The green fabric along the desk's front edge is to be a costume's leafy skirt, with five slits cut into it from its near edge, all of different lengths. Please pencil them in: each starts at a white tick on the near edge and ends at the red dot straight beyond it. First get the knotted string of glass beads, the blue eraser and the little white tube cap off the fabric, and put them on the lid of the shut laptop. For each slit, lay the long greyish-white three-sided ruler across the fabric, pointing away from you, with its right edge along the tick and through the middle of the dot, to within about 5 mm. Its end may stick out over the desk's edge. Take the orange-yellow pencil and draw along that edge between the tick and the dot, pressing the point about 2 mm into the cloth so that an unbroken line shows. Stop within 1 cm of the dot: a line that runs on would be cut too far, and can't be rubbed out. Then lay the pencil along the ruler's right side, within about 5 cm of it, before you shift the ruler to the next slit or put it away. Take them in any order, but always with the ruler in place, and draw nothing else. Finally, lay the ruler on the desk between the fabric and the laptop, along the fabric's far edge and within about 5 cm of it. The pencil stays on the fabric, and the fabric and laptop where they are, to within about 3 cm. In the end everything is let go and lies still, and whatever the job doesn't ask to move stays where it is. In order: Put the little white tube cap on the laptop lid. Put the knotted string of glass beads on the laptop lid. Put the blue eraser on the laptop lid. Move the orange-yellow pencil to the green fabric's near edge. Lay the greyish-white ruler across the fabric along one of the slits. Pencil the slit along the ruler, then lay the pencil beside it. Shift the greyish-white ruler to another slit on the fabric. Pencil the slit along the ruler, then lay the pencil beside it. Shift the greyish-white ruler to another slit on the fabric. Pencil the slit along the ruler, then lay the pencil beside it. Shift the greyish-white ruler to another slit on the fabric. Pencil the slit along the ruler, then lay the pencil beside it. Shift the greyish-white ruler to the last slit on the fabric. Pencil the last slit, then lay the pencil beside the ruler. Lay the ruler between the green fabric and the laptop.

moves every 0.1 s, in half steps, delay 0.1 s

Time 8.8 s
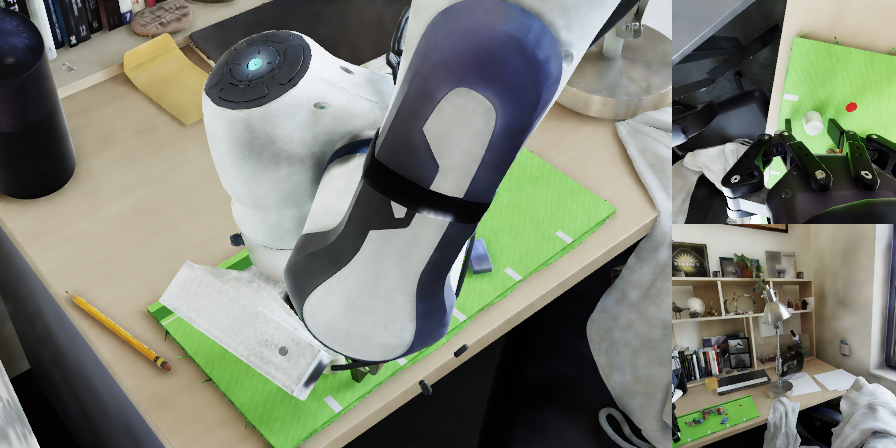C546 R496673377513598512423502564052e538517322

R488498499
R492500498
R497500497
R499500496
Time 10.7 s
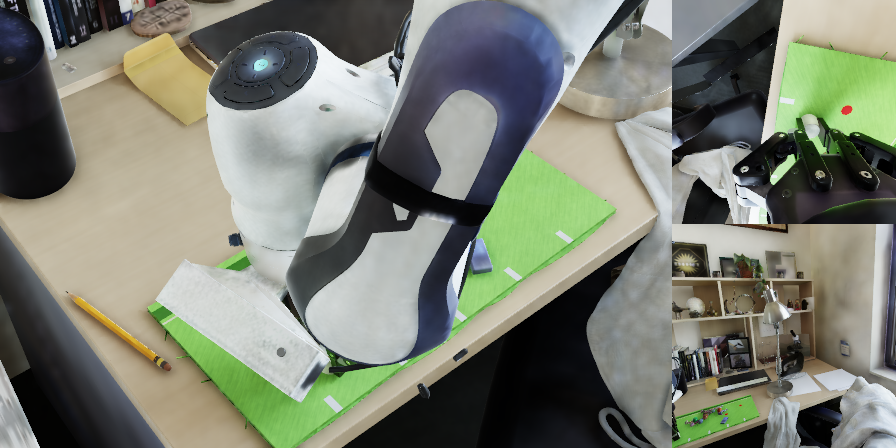C546 R494673376510599512423500564023e538517322

R501462502501498498477
R501428504501498498477
R507404535502490499490
R522392564505480495490
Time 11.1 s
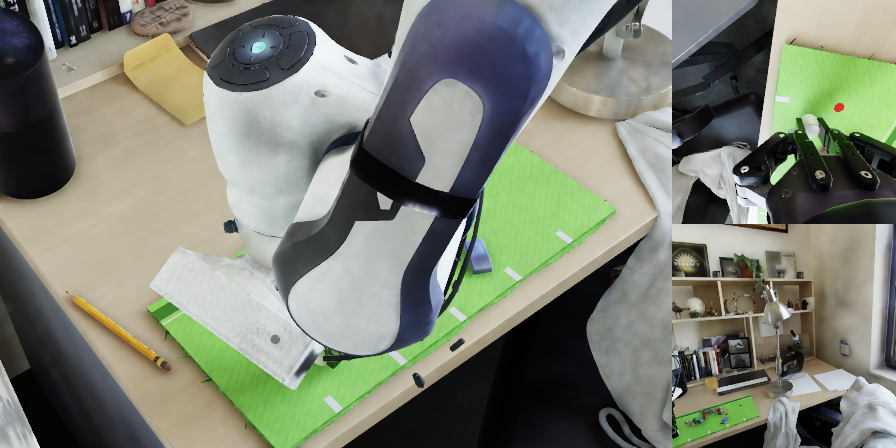C546 R492669378508599512423499564023e538515320

R533422584507474491490
R533454592505472491490
R526482594502472492490
R515500573499480496490
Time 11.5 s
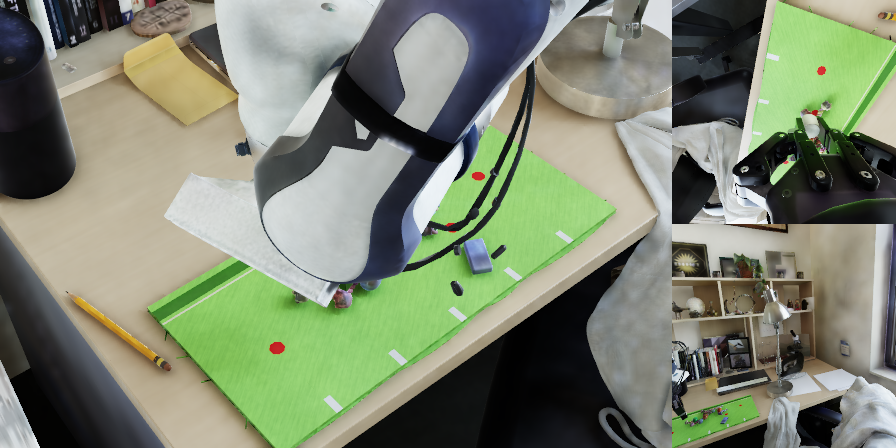C546 R496656389509598518417497555023e540512313

R513510578499478496490
R511514586500476494490
R513514601502472494490
R510514582499480496490
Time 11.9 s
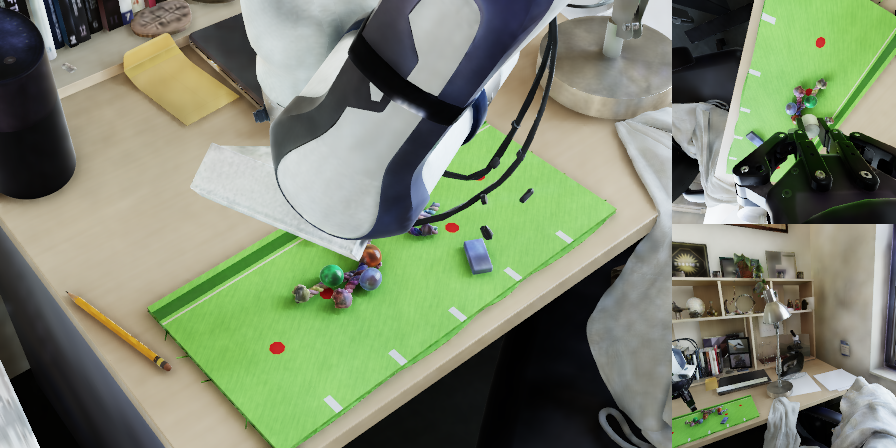C546 R498655400508597521411497546023e541513316

R511516586499478496490
R512514592499476496490
R513514603502474494490
R512514584502480494490
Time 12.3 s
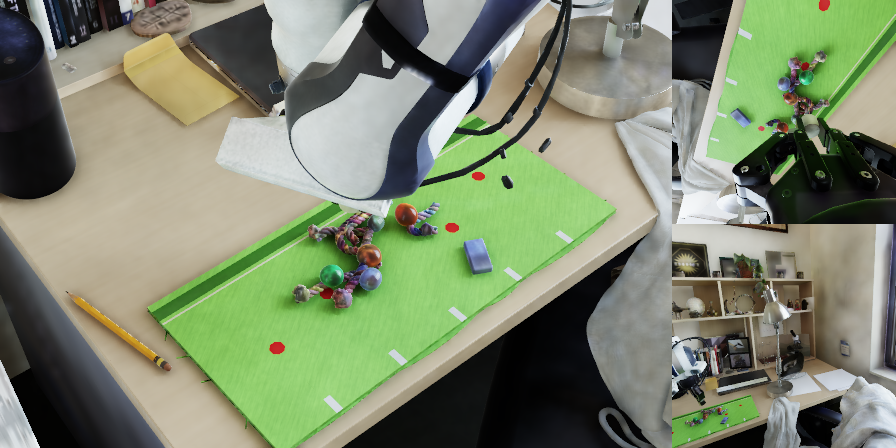C546 R499655411507597524407497537023e543517322

R513516587502478494490
R512516591502476494490
R515514604502472494490
R514516585499480496490
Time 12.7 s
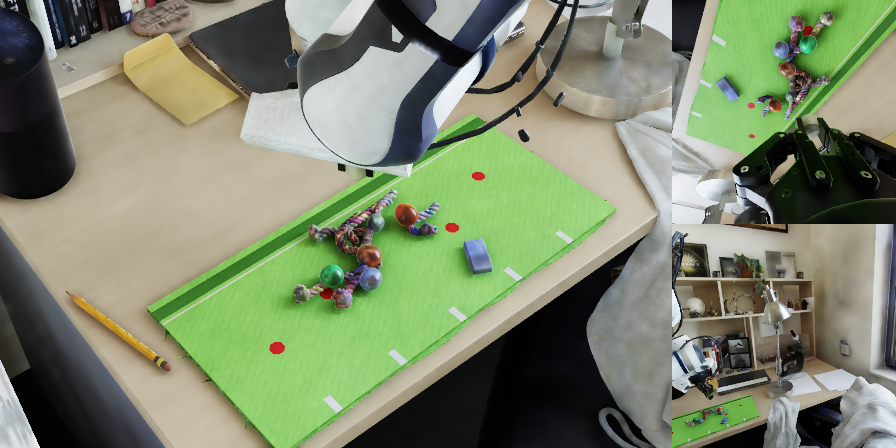C546 R501655422505596527404498527023e544520328

R515518587499478496490
R514520591501476496490
R515518602502474494490
R512518584501480496490
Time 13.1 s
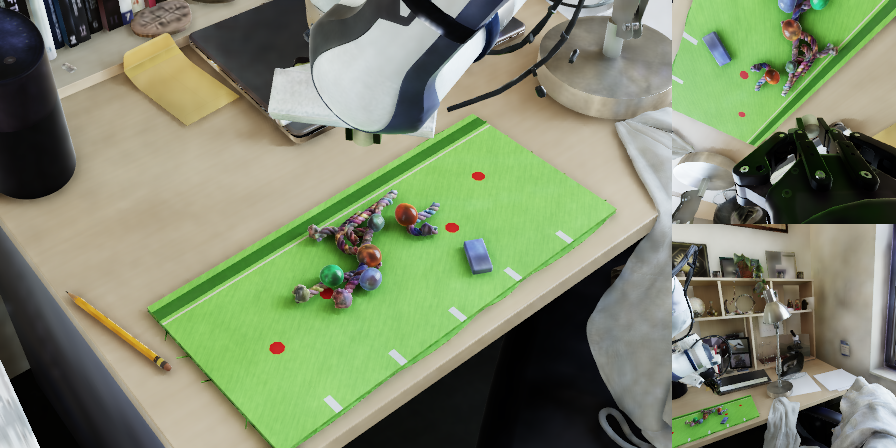C546 R502655434503595530401498516023e546525334

R515518587501480496490
R516518592502478494490
R517516604502474494490
R514518583499480496490
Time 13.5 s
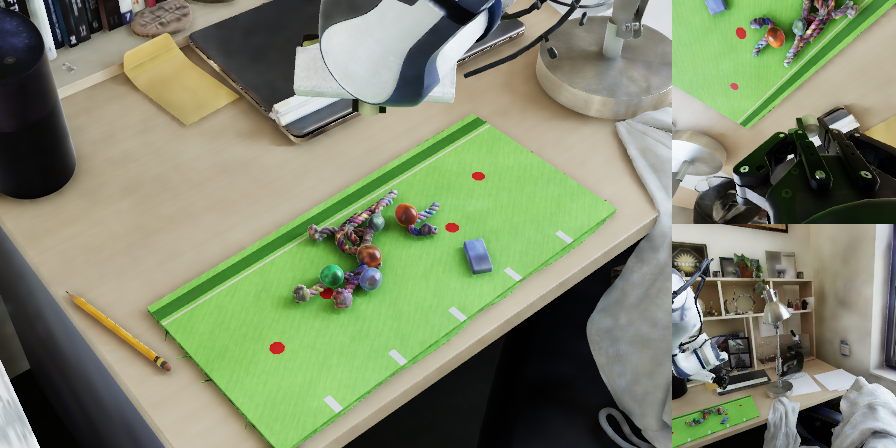C546 R504654446501594533400499506023e548530339

R513520587499480496490
R512520591499478498490
R513518601499476498490
R511518580498482499490
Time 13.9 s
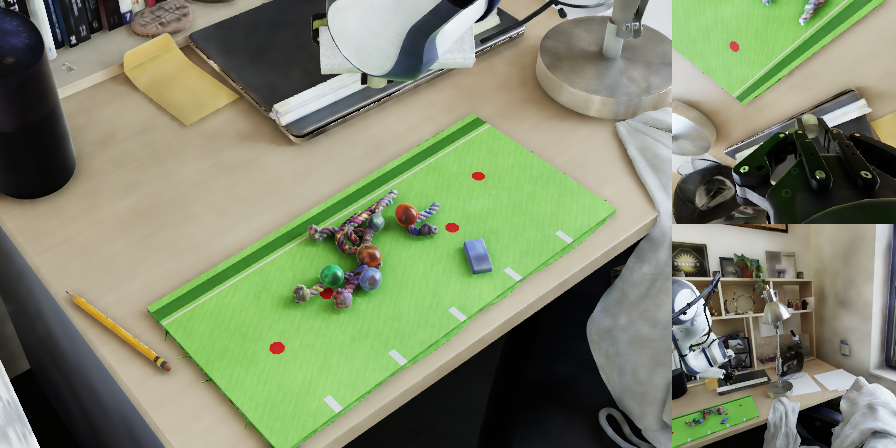C546 R506654457500593536400502495023e549536344

R512520584498482499490
R511520588498480499490
R512518599498476499490
R511520580498482501490
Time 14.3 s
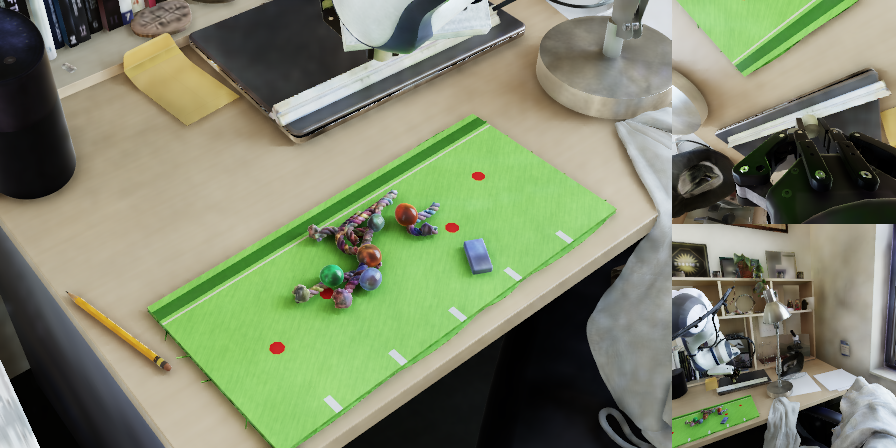C546 R508654469498593538401504485023e551543349

R514522583498482501490
R517524590498480501490
R518520600500478500490
R515522581498484501490
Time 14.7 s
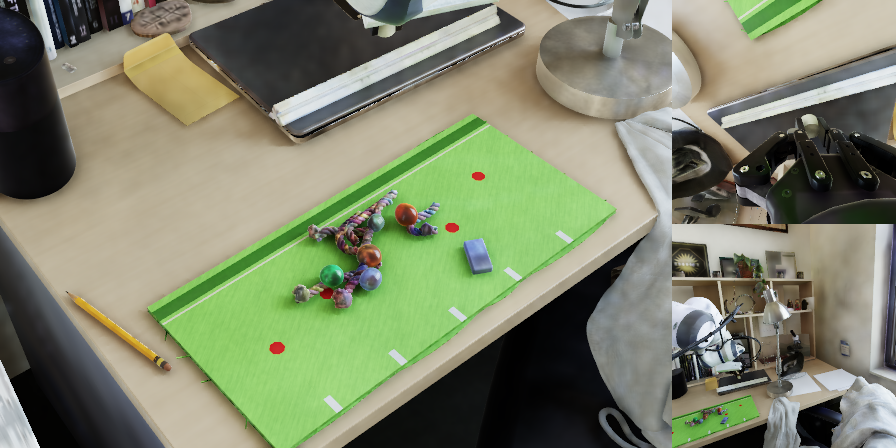C546 R509654480495592539404506474023e552552354

R516538577498484501490
R516552571498486501490
R515558566498486501490
R512554555498490501490
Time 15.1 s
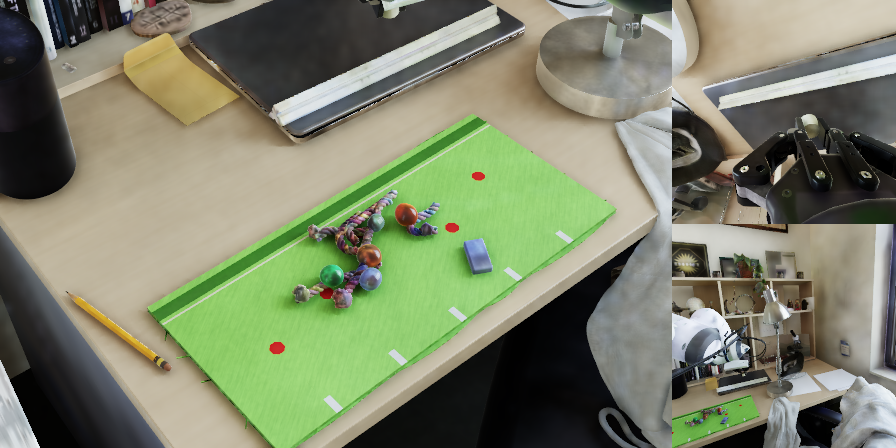C546 R510656490493591540406507466023e551563358

R510556538497494503490
R510554525
R513550514
R512546510
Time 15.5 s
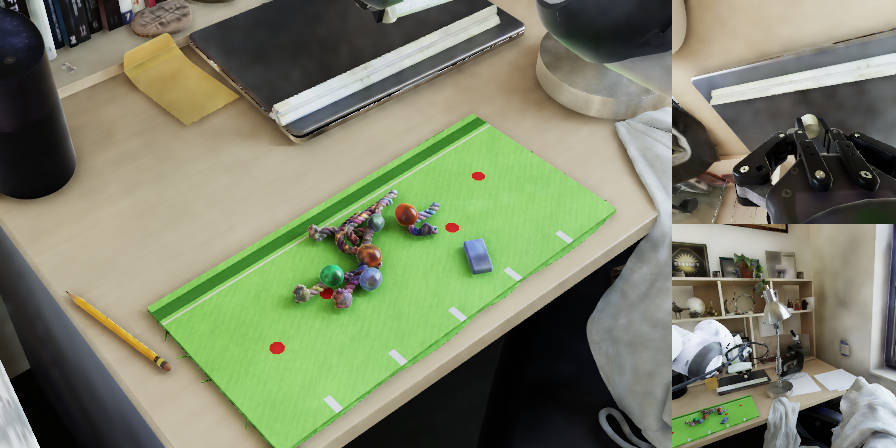C546 R510662496491591541408507462023e549573360

R513542506
R513540506
R513538504
R515540504
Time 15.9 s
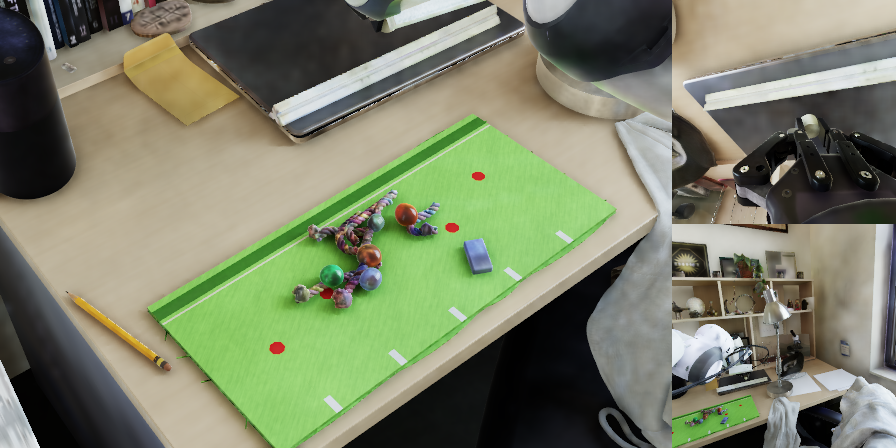C546 R510665496490591541408507462023e548576361

R515534504
R515530504
R515524504
R516522502
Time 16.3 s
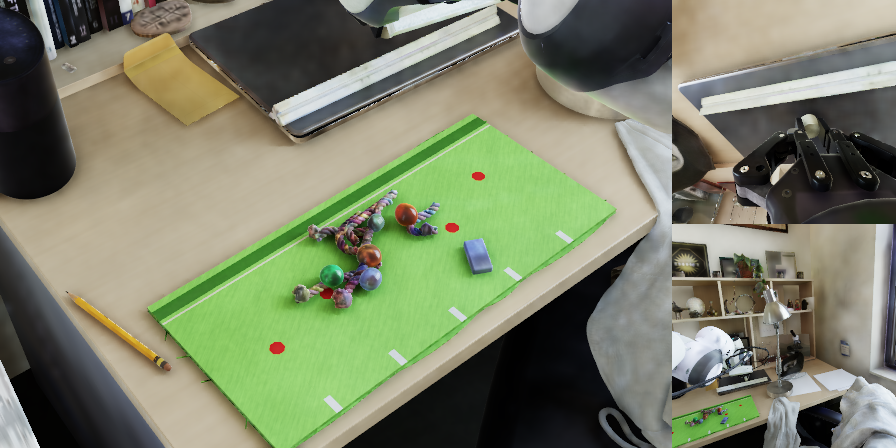C546 R510667496490591540408507462023e548578361

R516520502
R516522500
R515520500
R511514499
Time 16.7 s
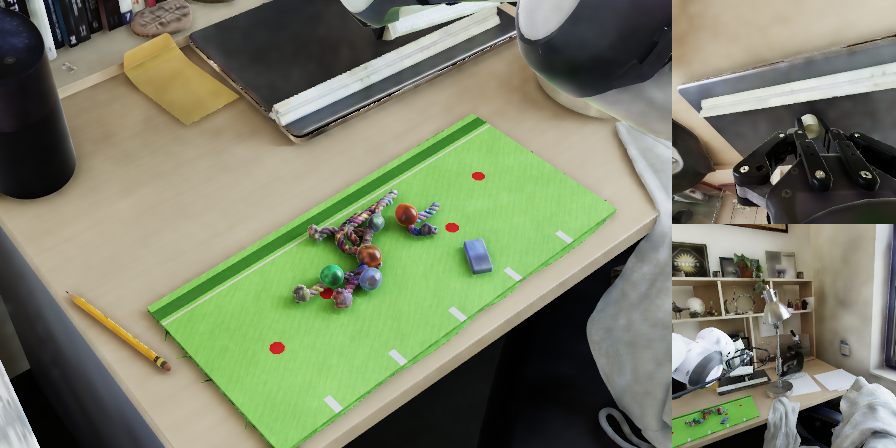C546 R510668496490591540408506462023e548579361

R506508500
hold
hold
R498496499
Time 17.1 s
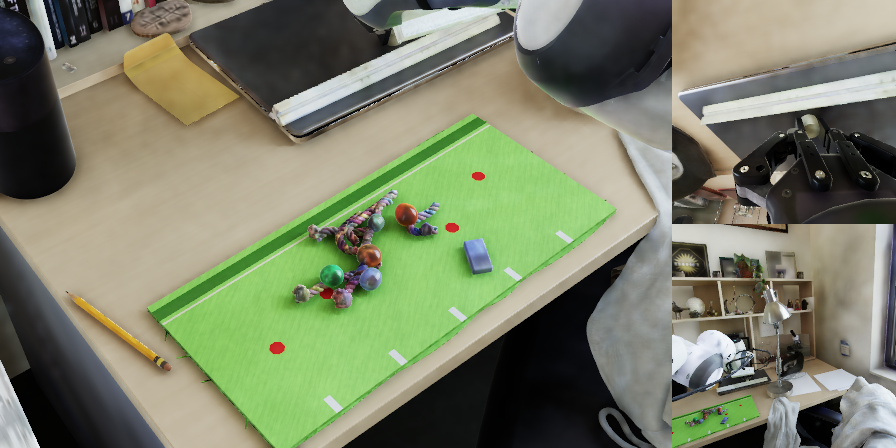C546 R512670497490592539407506463023e548581361

hold
hold
hold
hold
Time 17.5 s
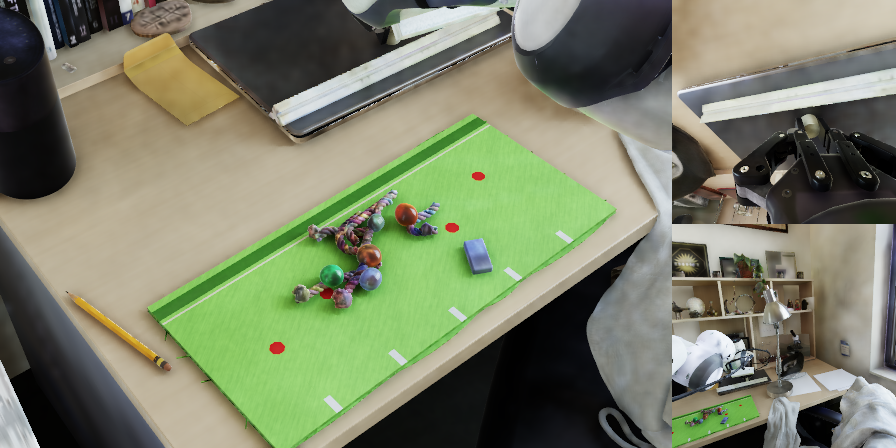C546 R511669497490592539407506463023e547581361

hold
R501500498500500500514
R501500498500500500514
R501500498500500500514
R501500498500500500506
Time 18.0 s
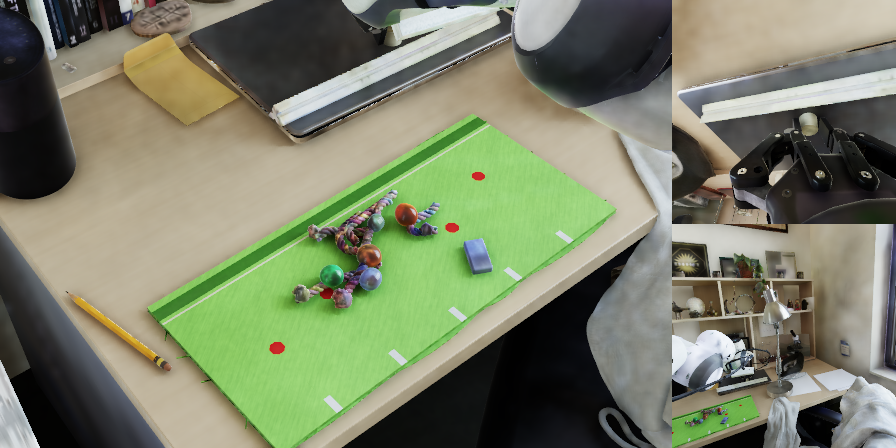C546 R511669497490592539407506463034e547581361

R499466489498494499500
R498434479498488499500
R494426453499472498500
R494432426495460496500
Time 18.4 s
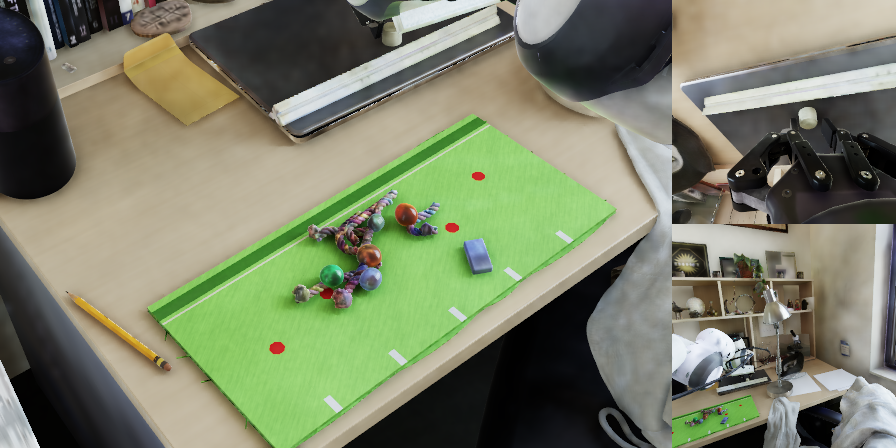C546 R511664497488591539409507458037e549577360

R496456403492450498507
R495478391492446498507
R494492386494444498509
R490496387496444499500
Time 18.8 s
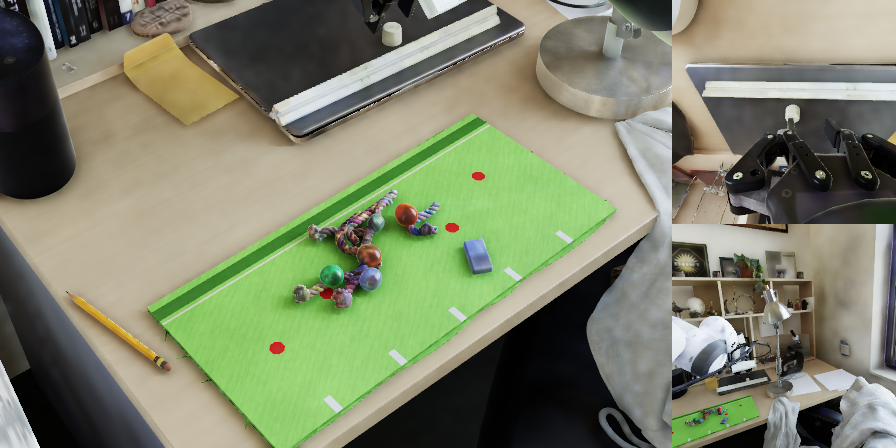C546 R510660486481593532423506437045e557566358

R487494390498444499506
R484490394500444500500
R485486396502444501506
R487484399502444499500
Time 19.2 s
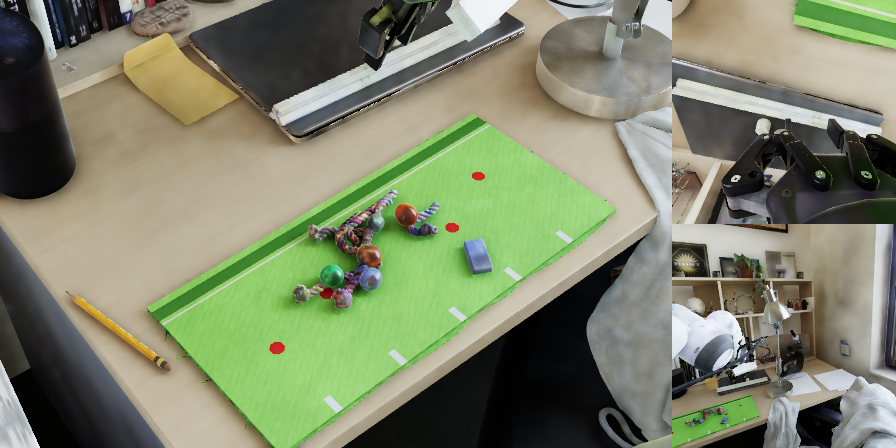C546 R509661474475594524441505420051e565561355

R489482399501446498506
R488482401501446498500
R488482401501446498506
R489482404501444498500
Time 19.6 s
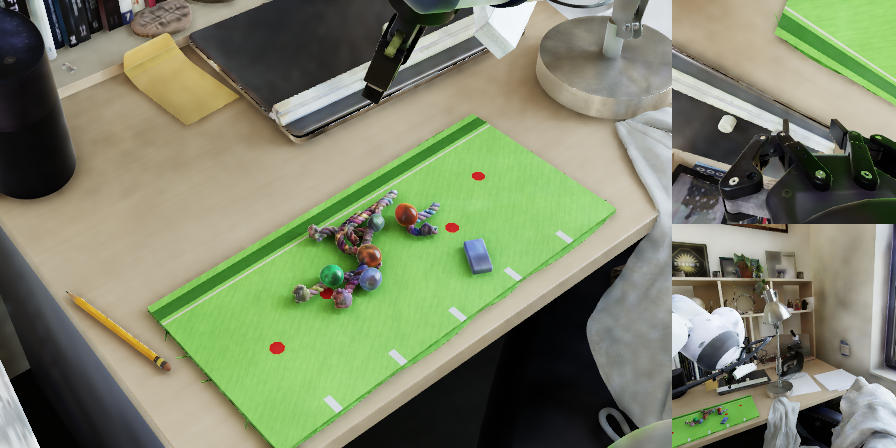C546 R507662461469594516465504406057e572557352

R491482404501444498507
R493480407501446498500
R492478409501446498505
R494478411501446496500
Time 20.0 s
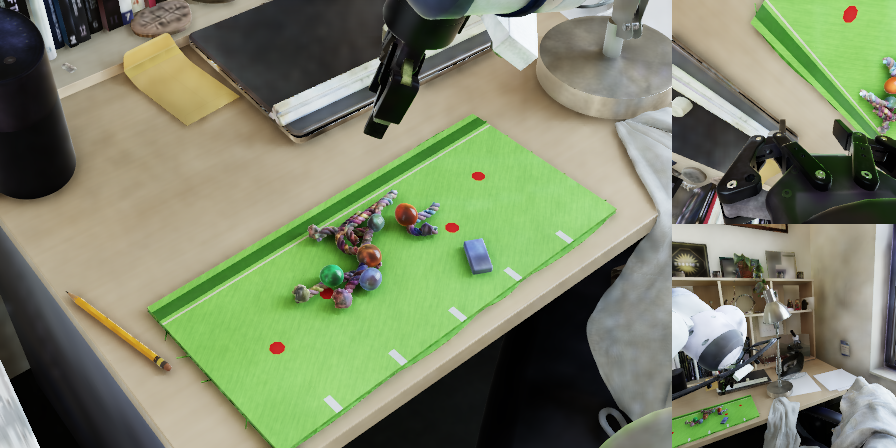C546 R505663447467594505493502400065e578554348

R494478411503446497505
R495478413503446497500
R497480414503446497506
R498480418503446497500
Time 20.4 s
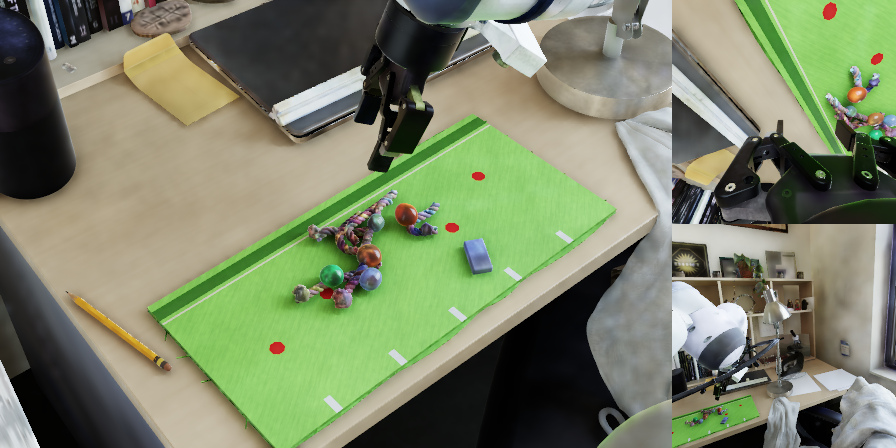C546 R503663434467594493520500402070e581552346

R501480444505462497500
R501478452507466498500
R502478457507466498500
R504478457507468496500
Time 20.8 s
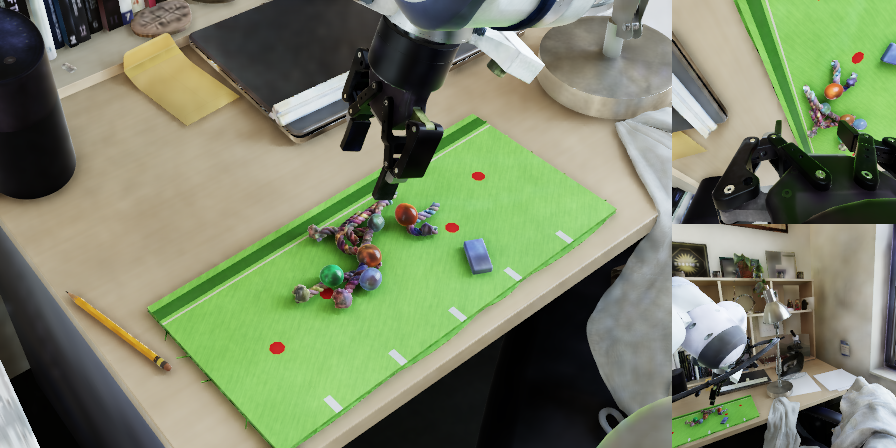C546 R502663423469594484542499409074e583551344

R504480470507474496500
R506480477507478496506
R507480481509480496506
R506480485509482496500
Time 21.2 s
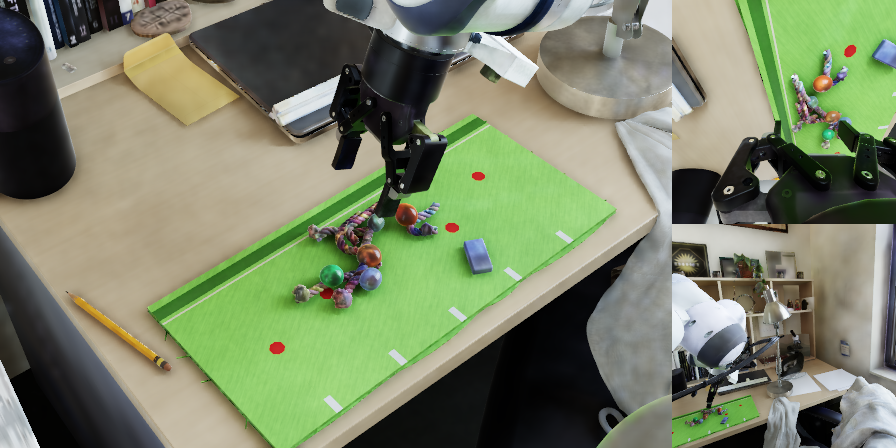C546 R501663418471594481551498414078e583550343

R508480488509484496500
R508480488509484496500
R507480490509484496500
R508480492509486496500
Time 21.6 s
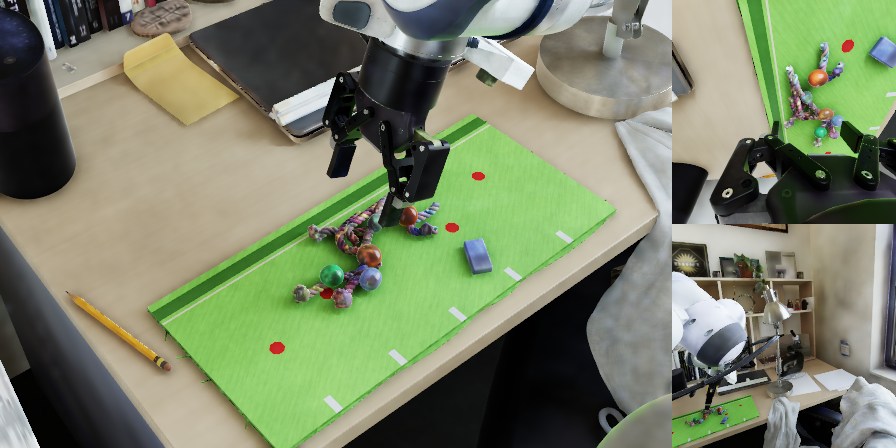C546 R501663414472594478557498418080e583549343

R509480498509490496500
R509480505509492496500
R508480508509494496500
R507480510509496496500
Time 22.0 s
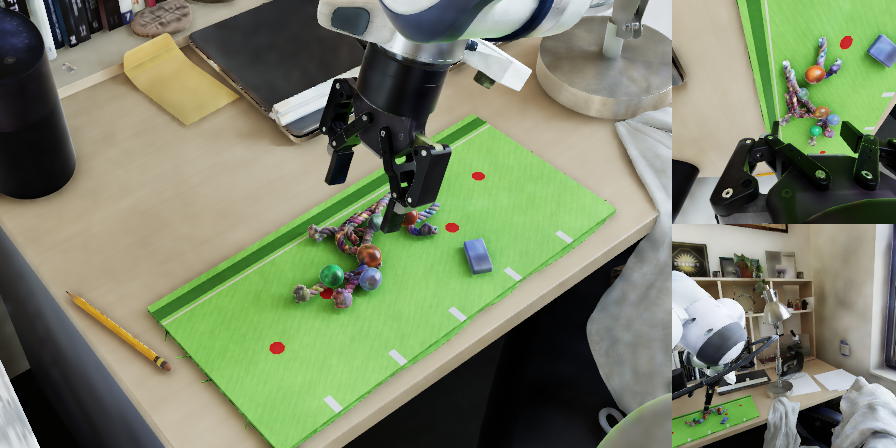C546 R501663413473594477561498420080e584549342

R507480510509496496500
R507480510509496496500
R506482508509498496500
R505488505507498498500
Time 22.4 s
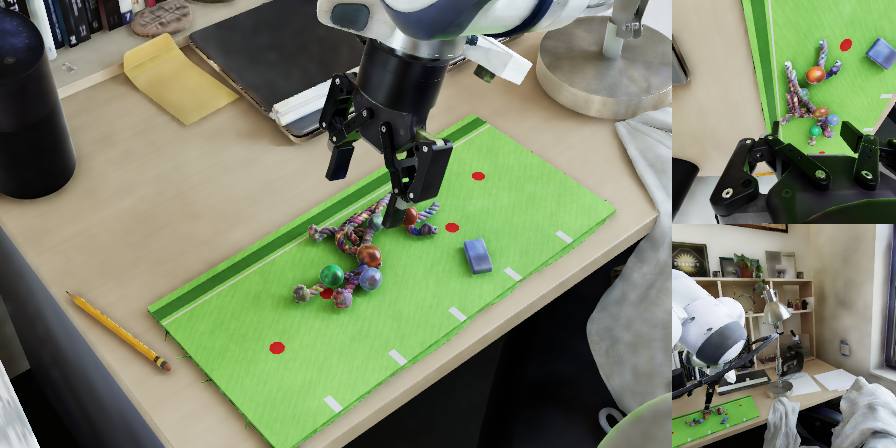C546 R501661414475594479562499422080e584548342

R503494503
hold
R497502503
R495504503
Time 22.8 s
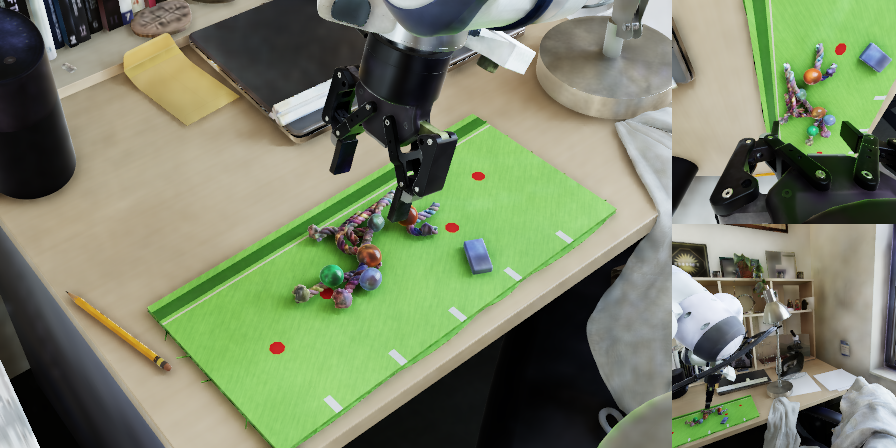C546 R502660413476595480563499422080e584546341

R497504503
R497504503
R499504504
R499504502
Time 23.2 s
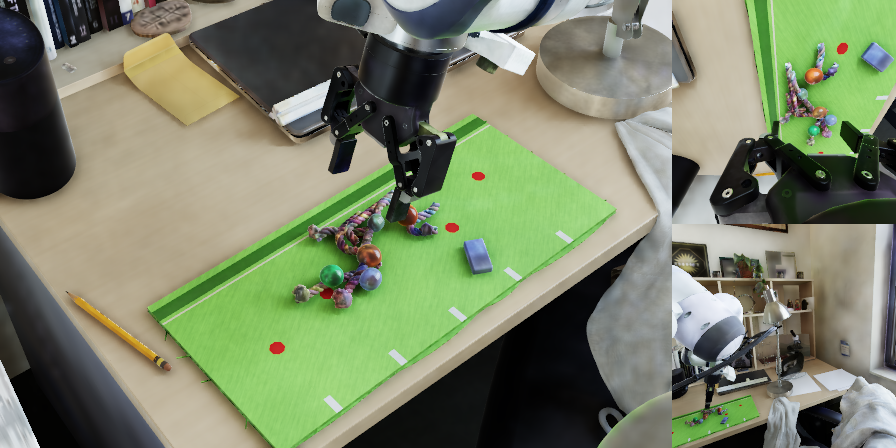C546 R502661414475595481562500422080e584546341

R499504502
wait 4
R496502501
R496500501
R496500501
hold
hold
hold
R497518503
R497534503
R499546504
R499542504
R498536506
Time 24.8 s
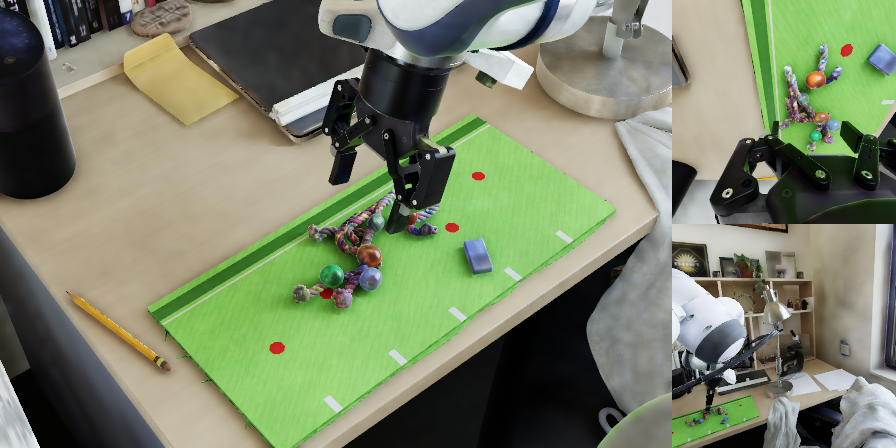C546 R502665413475595481562501422080e584548342

R498528508501498498500
R500524508
R500522508
R500522508
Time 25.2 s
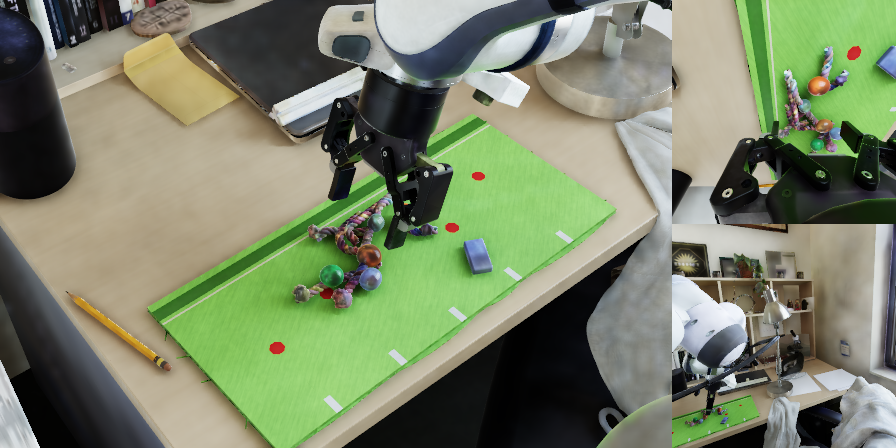C546 R501669413475595480563500422080e583550344

R500522508
R500522508
R500516506
R500510506
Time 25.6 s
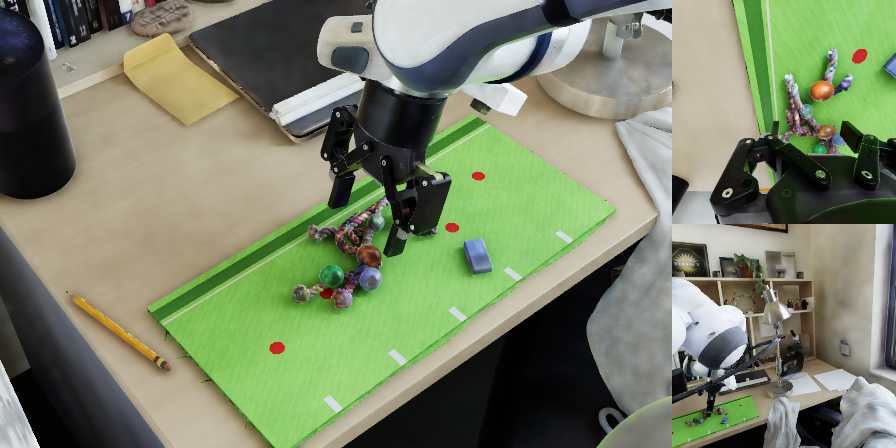C546 R501672413475595481563500422080e583552345

R500506506
R502504509
R502504507
R500502506
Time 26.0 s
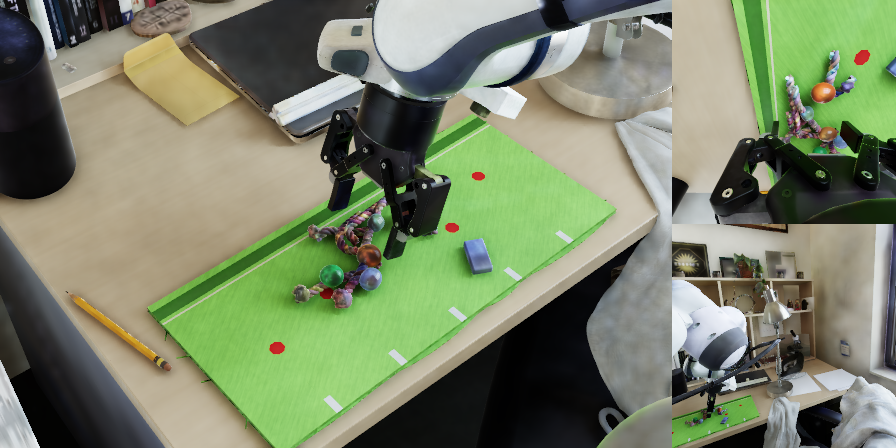C546 R501673414475595481563500422080e582552345

hold
hold
hold
hold
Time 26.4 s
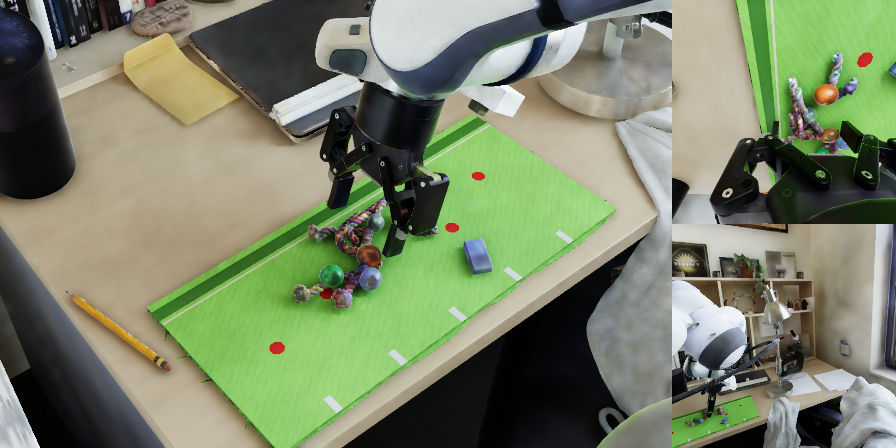C546 R501673414476595481563500422080e582552345

hold
R502500499498500501460
R501500498498500501460
R501500498498500501460
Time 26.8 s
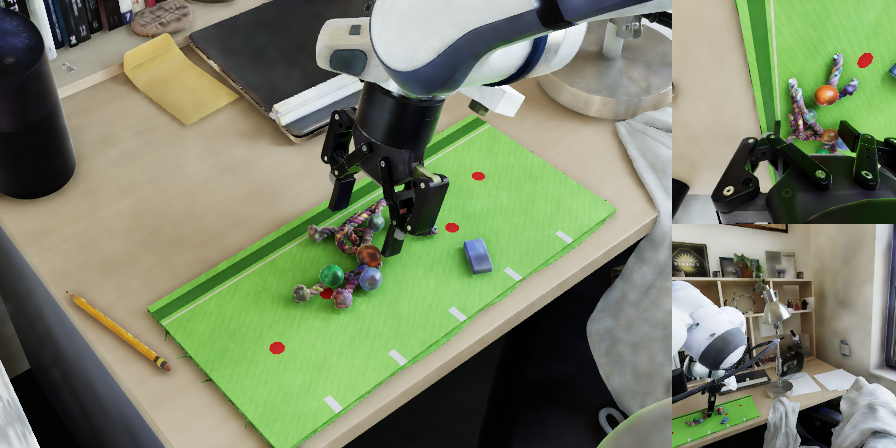C546 R501673414476595481563500422071e582552345

R501500496498500499460
R501498496498500499460
R501498496498500499460
R501464498498500499460
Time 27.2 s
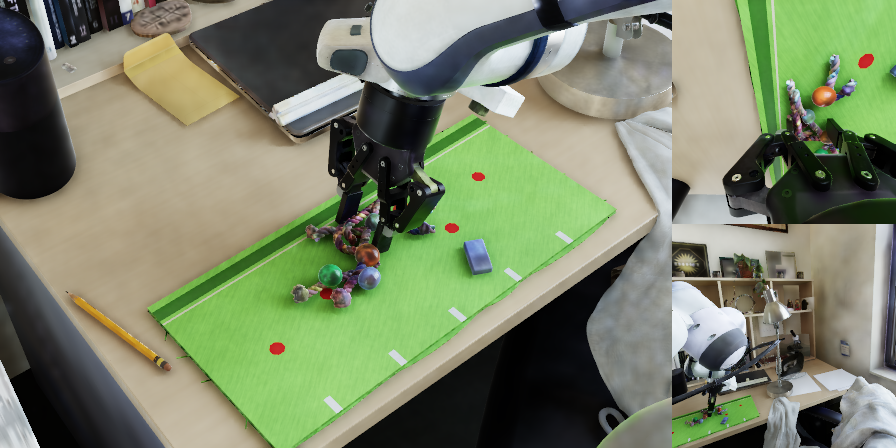C546 R501673415476595481563500422048e582553345

R500428500498502499460
R495408517499518502490
R495398532501534502490
R497420541500546500490
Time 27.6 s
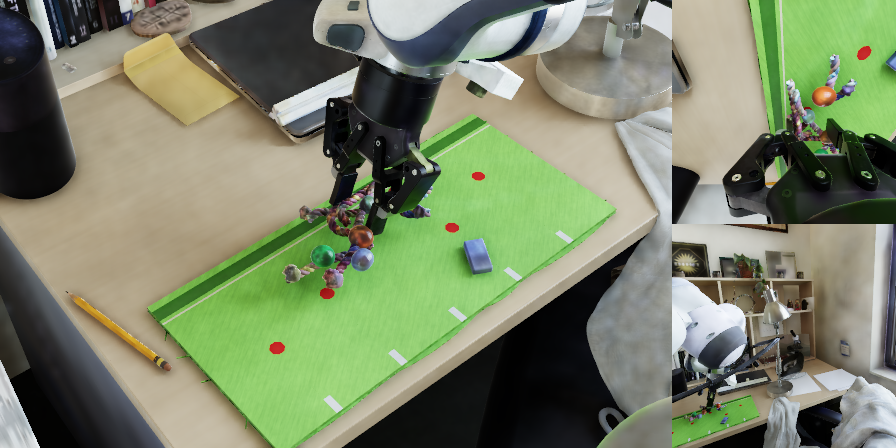C546 R500666417473594481560501420048e582551345

R496444545500554500490
R490466549500556500490
R486480552500558500490
R486490556500560500490
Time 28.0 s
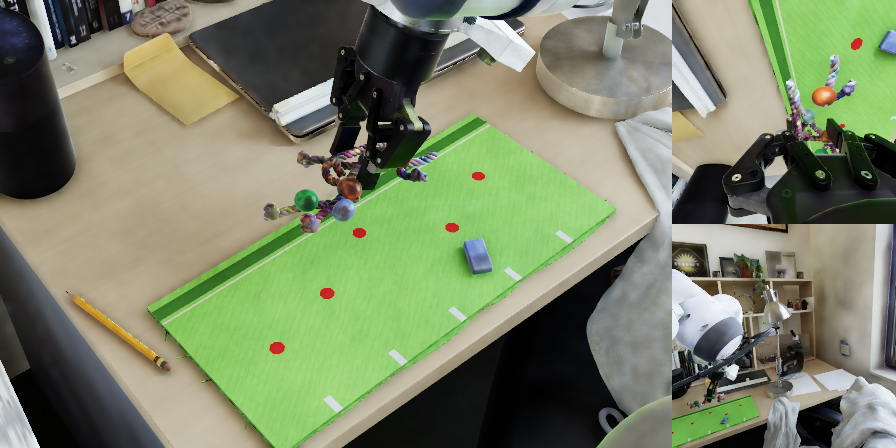C546 R499658423468594487540501408048e581547343

R485492560502560501490
R485492562502560501490
R487488563502560499490
R489488563501562498490
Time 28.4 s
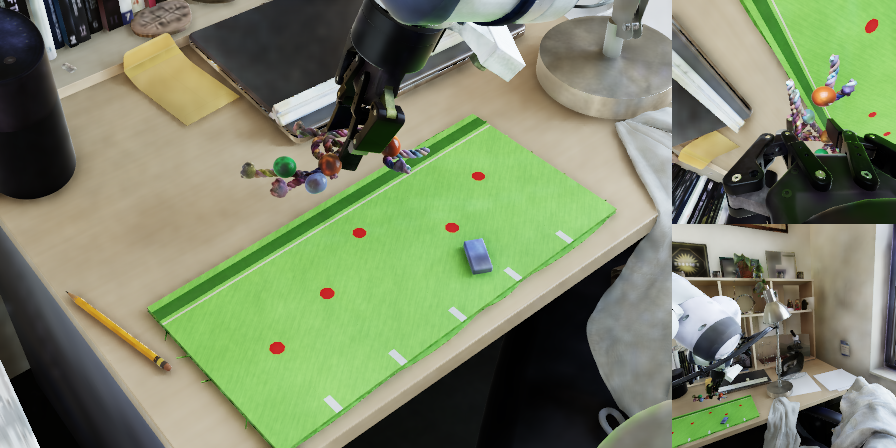C546 R496659432463593496514502401048e578547345

R489486563501562498490
R489484561500560500490
R489484561502560501490
R491486562502560501490
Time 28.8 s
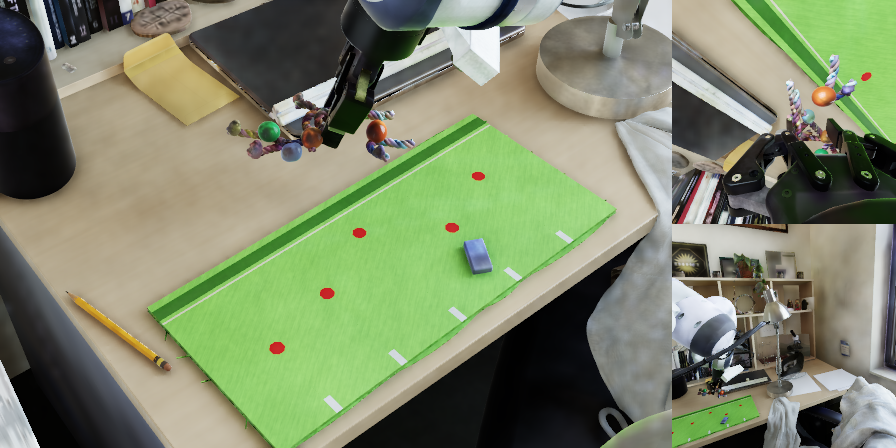C546 R493659441463593506486501401048e573547347

R492488560500562500490
R490486559500562500490
R490486559500562500490
R490484559502562501490
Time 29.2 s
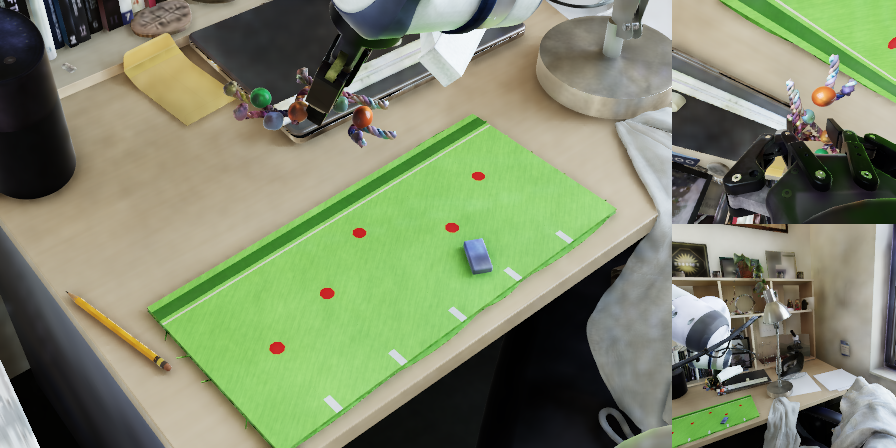C546 R491659450465592516459501409048e566547349

R490484559501562502490
R492486560501560502490
R492488560499560502490
R492488560499562502490
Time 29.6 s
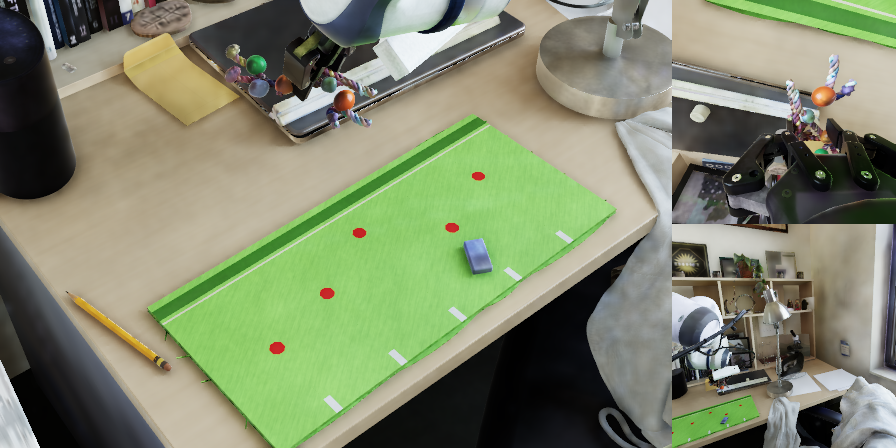C546 R489658459470592526436500424048e557547351

R490488559501562504490
R488490557501562504490
R490492557501560504490
R490494557500560506490
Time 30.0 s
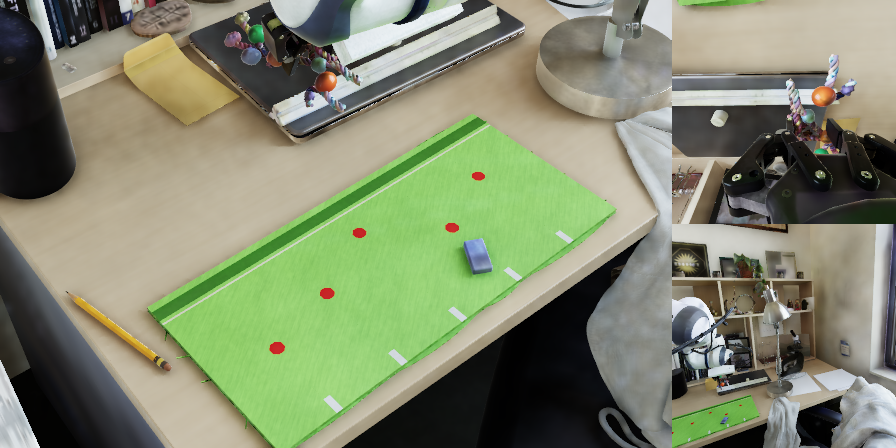C546 R486657469479591534415500447048e545548352

R490498559500560506490
R490506559500560506490
R488512559498562506490
R487518561498562506490
